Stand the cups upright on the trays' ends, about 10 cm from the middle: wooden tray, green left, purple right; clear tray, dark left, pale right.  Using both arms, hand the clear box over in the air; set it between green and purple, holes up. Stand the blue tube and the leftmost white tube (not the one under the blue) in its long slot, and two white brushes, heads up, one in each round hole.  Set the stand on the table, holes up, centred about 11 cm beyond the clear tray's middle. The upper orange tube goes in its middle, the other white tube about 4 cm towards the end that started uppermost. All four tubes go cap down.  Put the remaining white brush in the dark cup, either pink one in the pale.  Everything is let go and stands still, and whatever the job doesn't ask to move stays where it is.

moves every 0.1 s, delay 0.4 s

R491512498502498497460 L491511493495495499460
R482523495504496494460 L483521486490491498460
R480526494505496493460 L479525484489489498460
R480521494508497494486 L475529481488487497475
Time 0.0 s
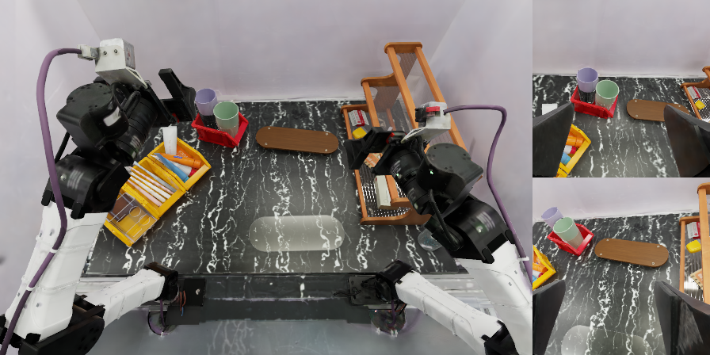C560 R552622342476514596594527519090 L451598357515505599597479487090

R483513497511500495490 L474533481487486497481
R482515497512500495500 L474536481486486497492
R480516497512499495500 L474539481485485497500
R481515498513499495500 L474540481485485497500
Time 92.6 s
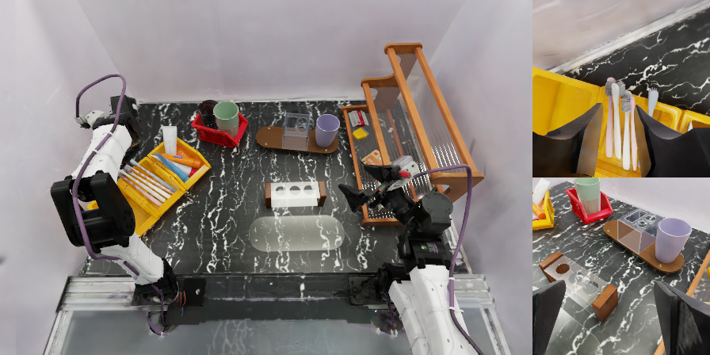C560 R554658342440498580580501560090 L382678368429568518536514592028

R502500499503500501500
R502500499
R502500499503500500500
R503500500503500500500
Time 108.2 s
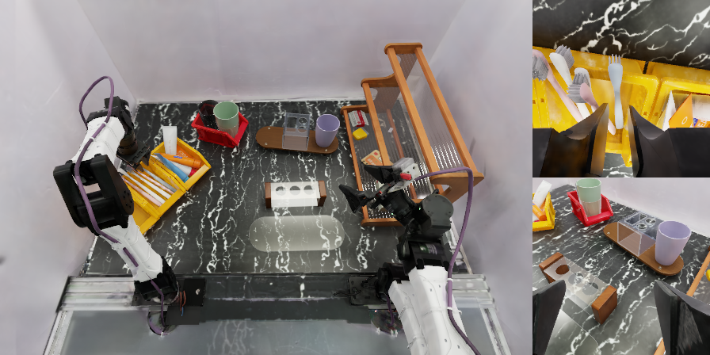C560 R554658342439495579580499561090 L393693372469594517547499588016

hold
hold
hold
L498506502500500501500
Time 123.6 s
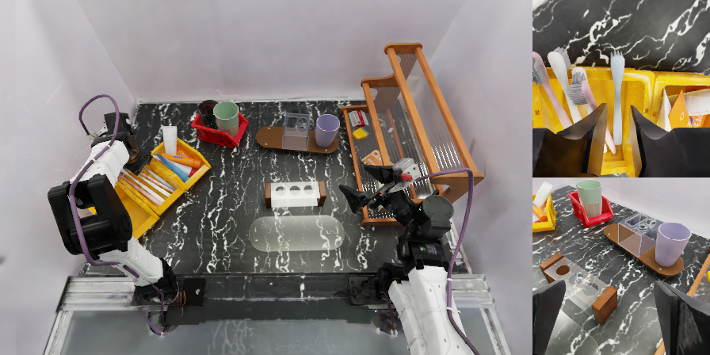C560 R554657342439495579579499561090 L393694374463583542555484582019

L500509505
L500509505
L500509505
L500509505
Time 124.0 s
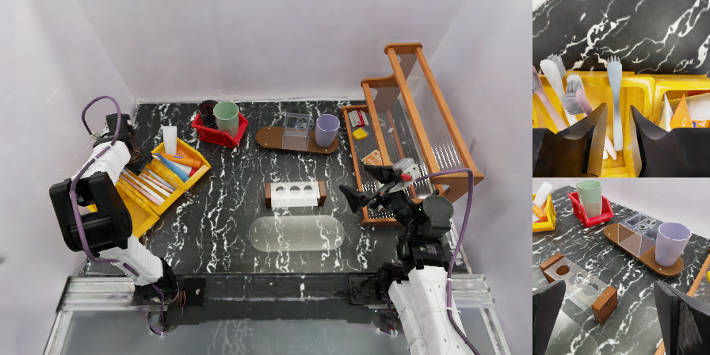C560 R554657342439495579579499561090 L393695374463583542557484581019

L500509505
L500509505
L500509505
L500508504
L501504502
L501501501
hold
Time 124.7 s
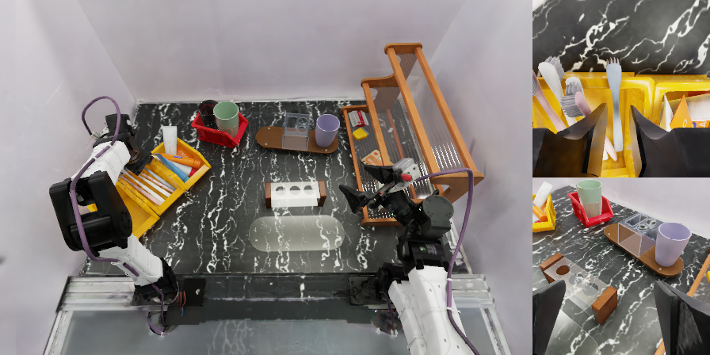C560 R554657342439495579579499561090 L393696375464583542557484581019

hold
L501500500501500500482
L501500500501500500482
L501500500501500500490
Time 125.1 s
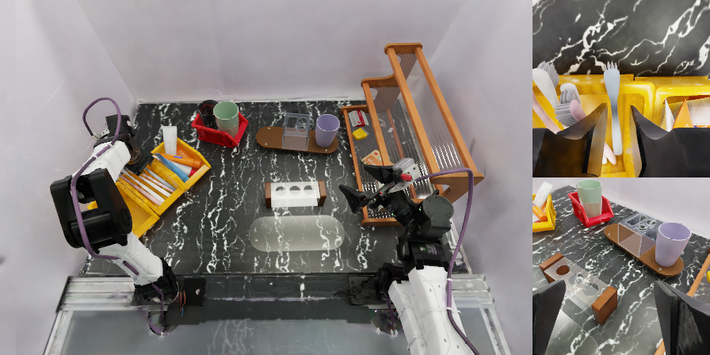C560 R554657342439495579579499561090 L393697375465584542557483580019

L501500500501500500494
L501500500501500500494
L501500500501500500494
hold
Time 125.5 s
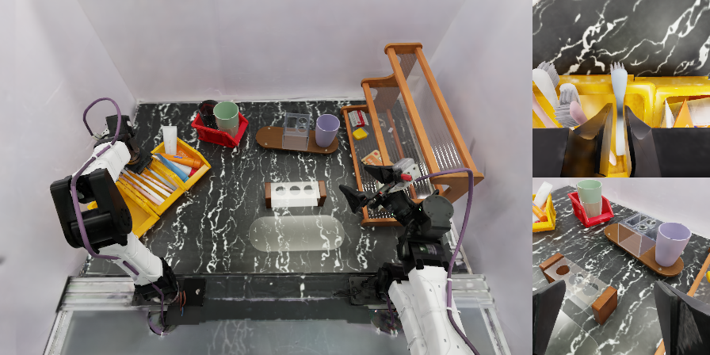C560 R554657342439495579579499561090 L393698375465584542558483580007

hold
L496489503
L492478506
L490466508
L488456510
L492455506
L498458501
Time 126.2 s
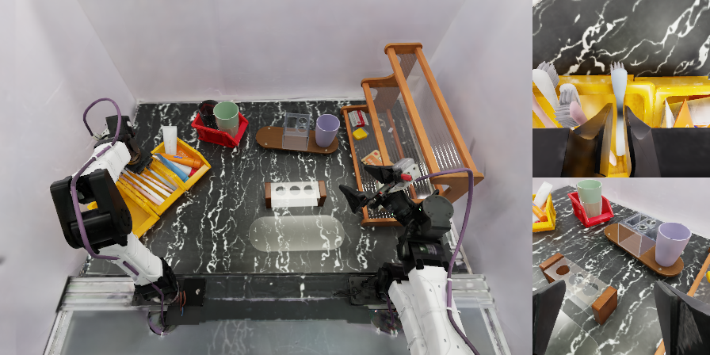C560 R554657342439495579579499561090 L393697375466584543558483580007

L502461497497499498494
L503460495497499498494
L503463494497499498494
L504466494497499498494
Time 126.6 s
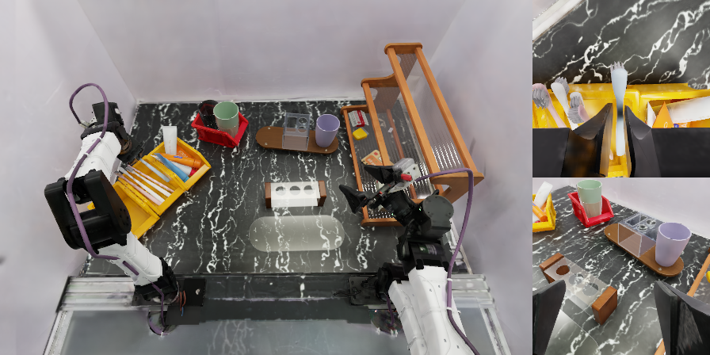C560 R554657342439495579579499561090 L389683379464581545559482579007

L504474492496499498494
L504480492495498497494
L504489493495498497494
L503495494496498498494
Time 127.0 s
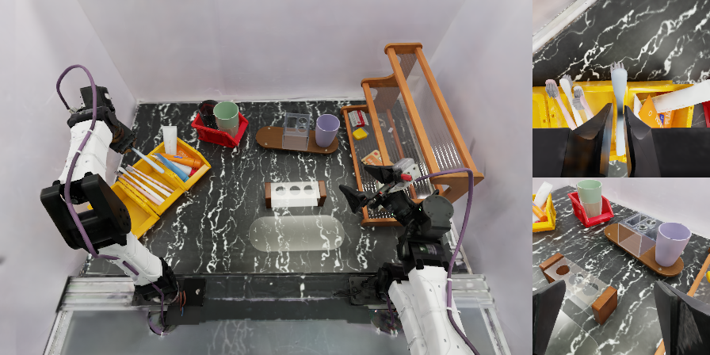C560 R554657342439495579579499561090 L388672380464581547559481579007

L503498494497499498494
L503498495498499498494
L503497496
L502497496
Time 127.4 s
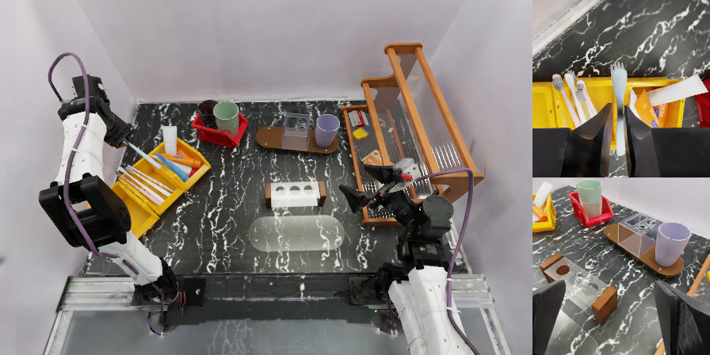C560 R554657342439495579579499561090 L389668379464582545559482579007

L502497496
L502497496
L502497496
L502497496
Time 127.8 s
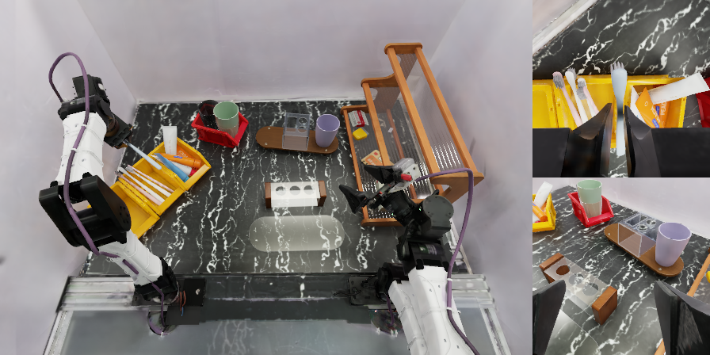C560 R554657342439495579579499561090 L389668379465582545559482579007

L502497496
L502497496
L501496497
L501496499
L500495501
L500497501
L500497501
L500497502
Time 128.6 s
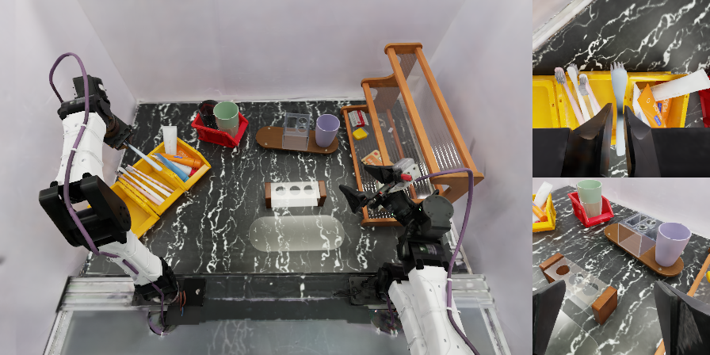C560 R554657342439495579579499561090 L389668378466584543558483580007

L500497502
L499497502
L499497502
L499497502
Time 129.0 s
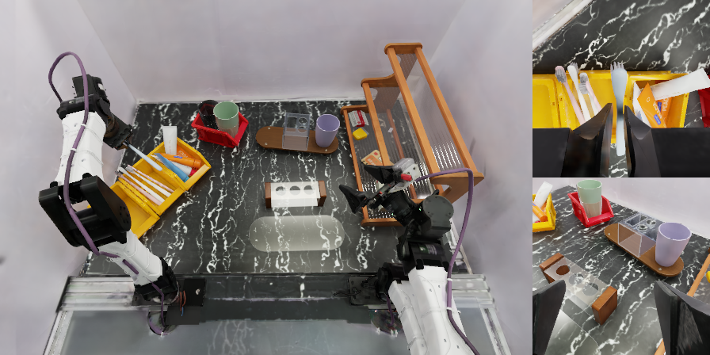C560 R554657342439495579579499561090 L390667378466584543558483580007

L499497502
L499497502
L499497502
L500499502
L500500501
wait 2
L514496497502502502494
L528492495504504503494
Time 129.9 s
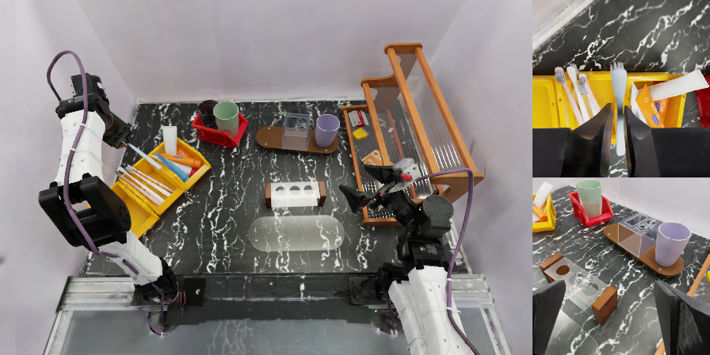C560 R554657342439495579579499561090 L389667378465583543558482580007

L540488492507506504494
L535485493507506505494
L533479495510505506494
L530480496511504506494
L536484494510505507494
L530487495508504506494
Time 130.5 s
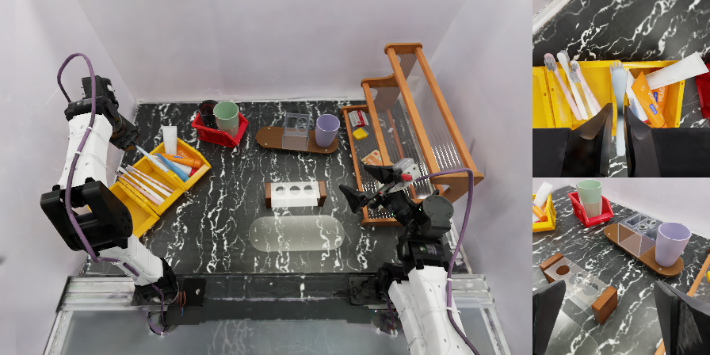C560 R554657342439495579579499561090 L400666376468583546563482576007

L530485498510504506494
L530485501511503506494
L536487500511504507494
L530487502510504506494
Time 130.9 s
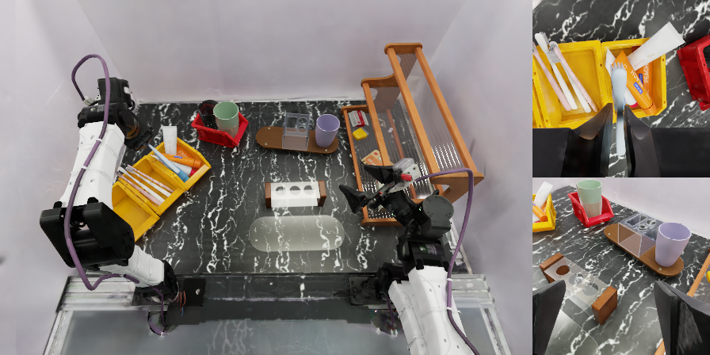C560 R554657342439495579579499561090 L412660374469577556570478568007

L529486504511503506494
L528486507511503506494
L535486508512504507494
L529488507511504505494
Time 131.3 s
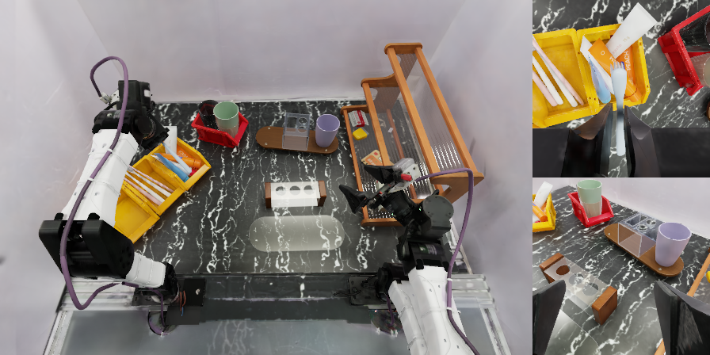C560 R554657342439495579579499561090 L424657374471572563575476561007

L528488509512503505494
L527487511512503506494
L535485514514504507494
L530488512512504505494
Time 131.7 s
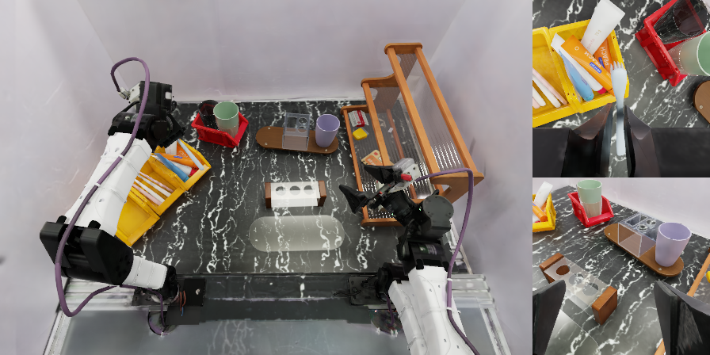C560 R554657342439495579579499561090 L435655376473566570581475554007

L528490515512504505494
L528492518511503506494
L535493521512505508494
L531495517509505507494
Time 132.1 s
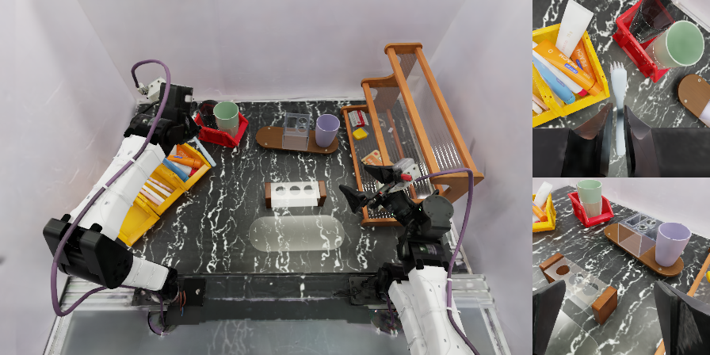C560 R554657342439495579579499561090 L445651378476559578585474546007

L530490519511505507494
L529484521513505507494
L537480524515506507494
L532481519513506506494
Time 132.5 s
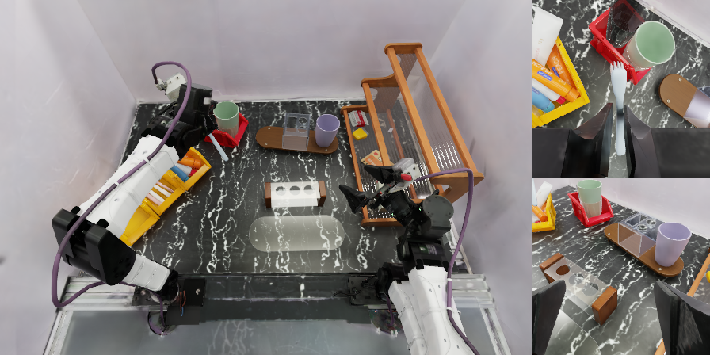C560 R554657342439495579579499561090 L456652382480553583589474539007

L532481520513505506494
L531479521514505506494
L538478524515506506494
L532481519513506505494
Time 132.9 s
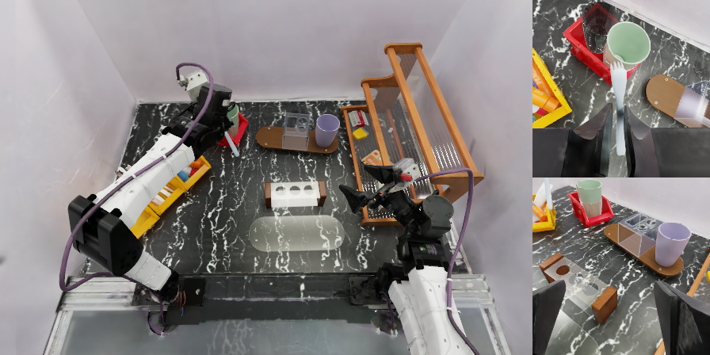C560 R554657342439495579579499561090 L466651387483546587592476530007

L532482518513506505494
L533479519514506505494
L540476522515507506494
L534480517513506505494
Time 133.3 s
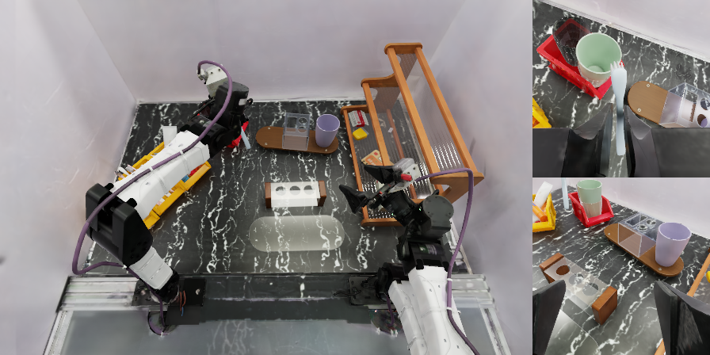C560 R554657342439495579579499561090 L476649393488538592595478522007

L534481517513506505494
L534480517513506505494
L541476520515507505494
L534480515513506504494
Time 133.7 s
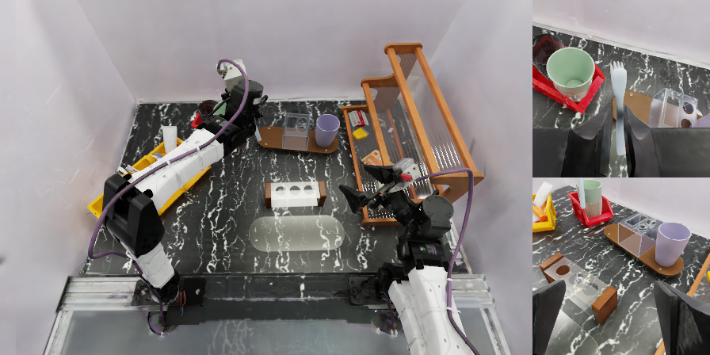C560 R554657342439495579579499561090 L487647398494530595597480512007

L535482514513507504494
L536480515513507505494
L543476519515509504494
L537480514512508504494
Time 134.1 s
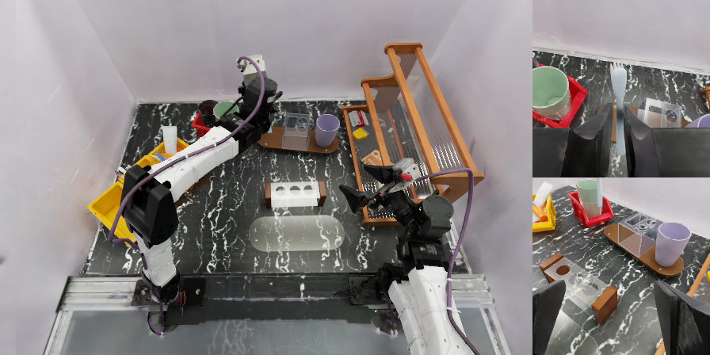C560 R554657342439495579579499561090 L497645404500521598599484504007

L538482512512509504494
L540482512512509505494
L543478515514510504494
L546484513513510505494
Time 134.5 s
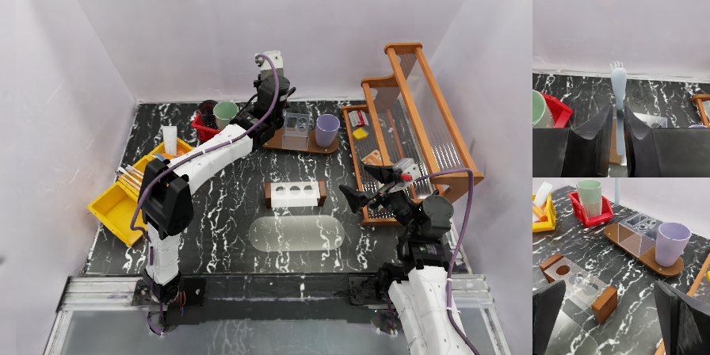C560 R554657342439495579579499561090 L507643409505513599599488497007

L542489511512510505494
L537491509511509505494
L526490504509507503494
L518494501507505502494
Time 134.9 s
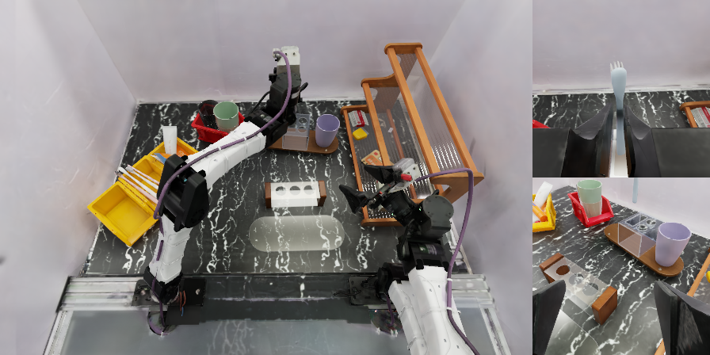C560 R554657342439495579579499561090 L517641415511505599599492489007

L512496498506504501494
L511497497506503500494
L511501497505503500494
L510507497504503500494
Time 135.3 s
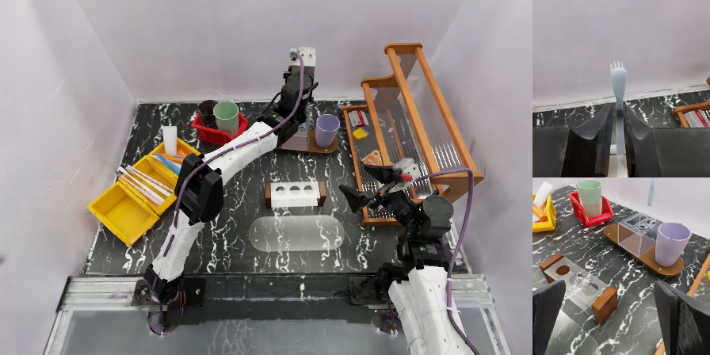C560 R554657342439495579579499561090 L525643418517502599599497483007

L510513497503503501494
L509515497503503502494
L509514497503502501494
L509510496503502501494
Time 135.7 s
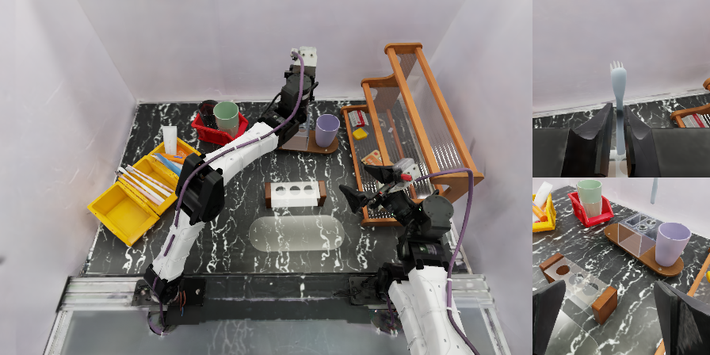C560 R554657342439495579579499561090 L526642419518498598598496482007

L508506496503502501494
L507504496502502501494
L507503496502502501494
L507503496502502501494
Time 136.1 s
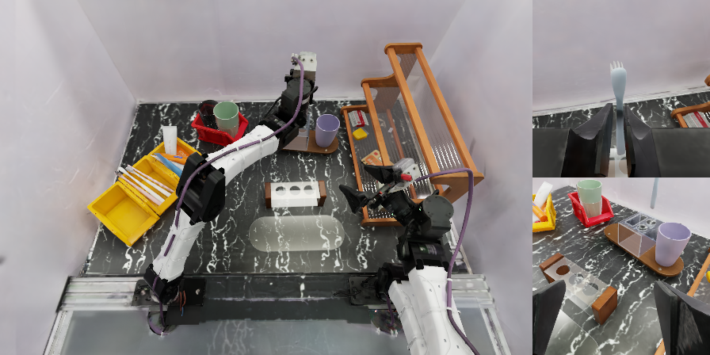C560 R554657342439495579579499561090 L526645419518498598598497482007

L507503496502502501494
L507503495502502501494
L507503495502502501494
L507503496502502501494
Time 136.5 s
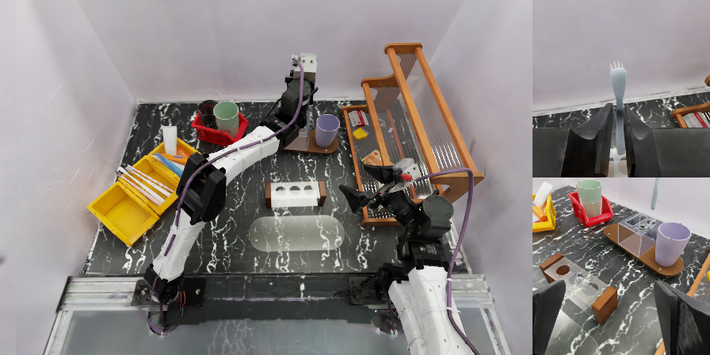C560 R554657342439495579579499561090 L526646419518497598598497482007

L507503496502502501494
L507503496502502502494
L507503495502502502494
L507503496502502501494
L507503496502502501494
L507503496502502501494
L507503495502502501494
L507503496502502501494
L507503496
L506501497
L505502497
L505502497
L505502497
L505502497
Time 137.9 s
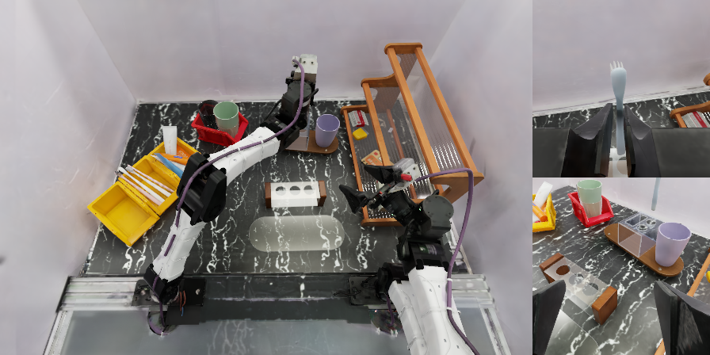C560 R554657342439495579579499561090 L527646418518497598598497481007

L505502497
L505502497
L505502497
L506505496
L506508496
L506511496
L504507498
L502504499
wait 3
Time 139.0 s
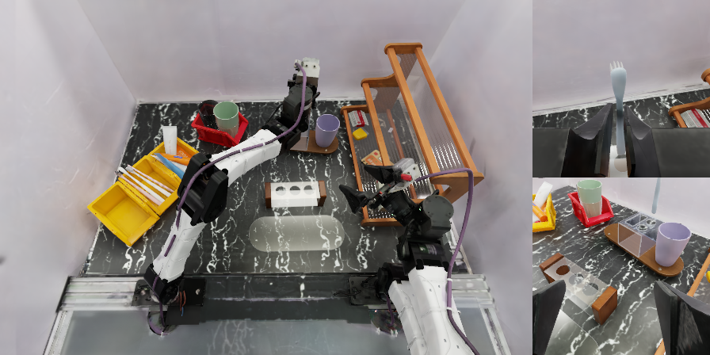C560 R554657342439495579579499561090 L528648417520497598598498480007

hold
hold
hold
hold
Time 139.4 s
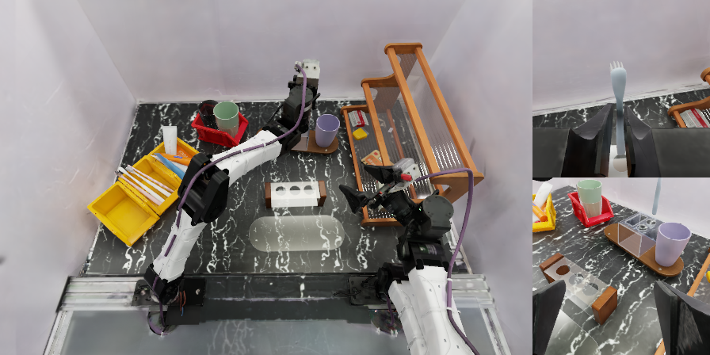C560 R554657342439495579579499561090 L528648417520496598598497480007

hold
hold
hold
hold
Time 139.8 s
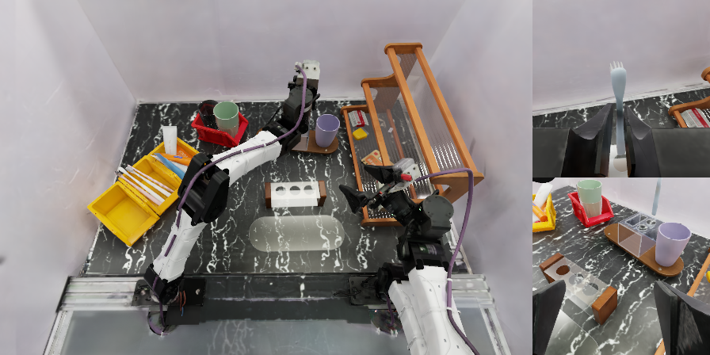C560 R554657342439495579579499561090 L529649417520496598598498480007

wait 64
L500503500
L500507500
L500511500
L500512501
L501511501
L501510502
L502518502
L502524503501500499494
L502529503
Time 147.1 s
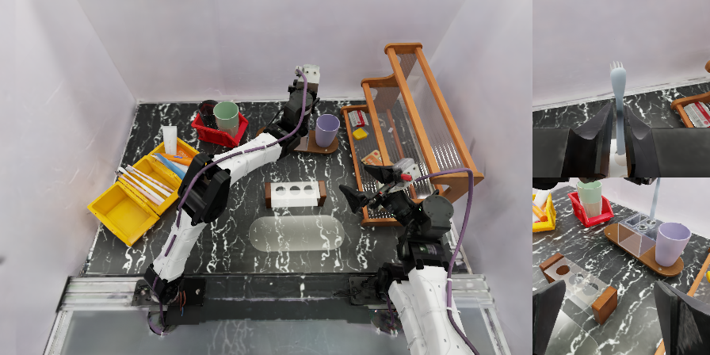C560 R554657342439495579579499561090 L528653417520498598598499480007

L502528504
L502520503
L502514503501500498494
L501509502
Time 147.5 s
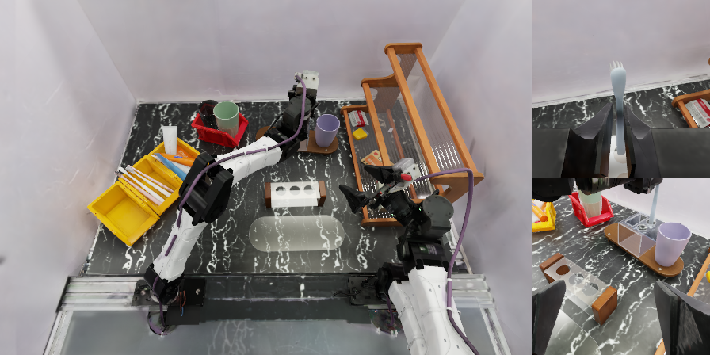C560 R554657342439495579579499561090 L528659417520499598598499480007

L501507502
L501509502
L501509503
L501511502
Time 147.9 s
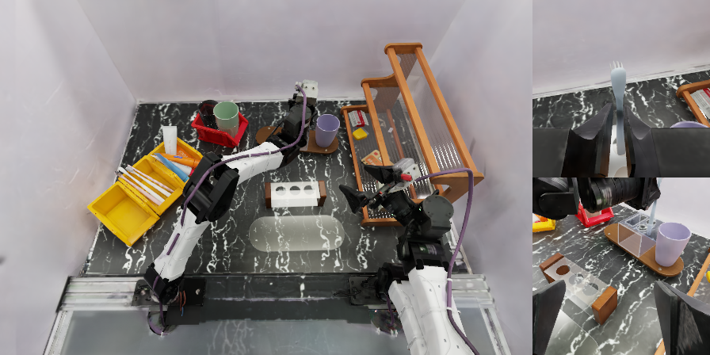C560 R554657342439495579579499561090 L529666417520500598598500480007

L500511502
L500510502
L500506502
L500504502
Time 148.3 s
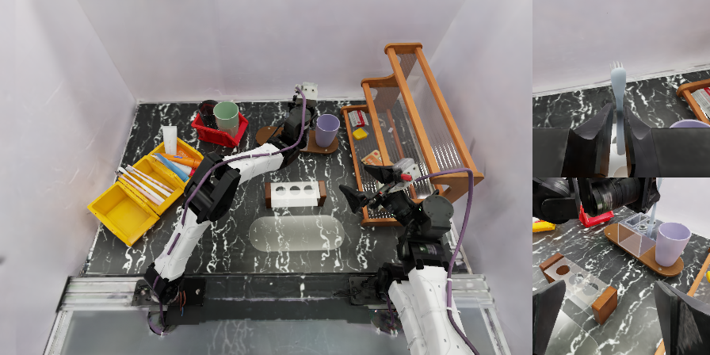C560 R554657342439495579579499561090 L529668418520499598598500480007

L500501502
L500501502
L500501502
L500501502
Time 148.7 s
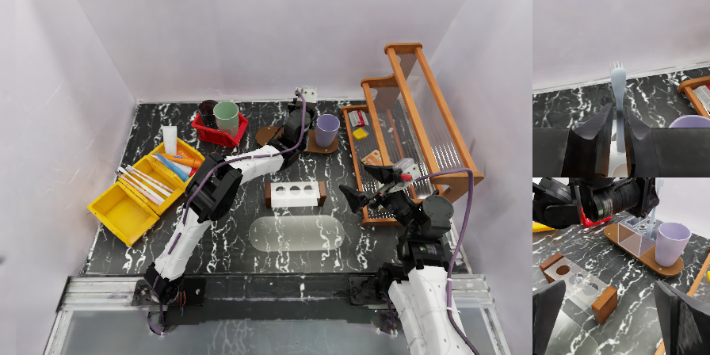C560 R554657342439495579579499561090 L529670417520500598598500480007

L500501502
L500502502
L500501502
hold
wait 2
